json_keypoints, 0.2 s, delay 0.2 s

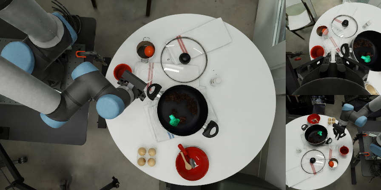R 398 -22 193, 22 37 -90, 87 -50 1, 12. Camera 438 -129 1058, -1 8 -100, 99 10 0
{"arm": {"points": [371.6, -66.1, 301.6, 384.0, -13.8, 193.1, 411.7, -29.6, 193.3]}}

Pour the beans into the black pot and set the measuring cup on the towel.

{"arm": {"points": [369.6, -63.9, 192.1, 386.6, -14.6, 83.5, 403.9, -24.6, 83.5]}}
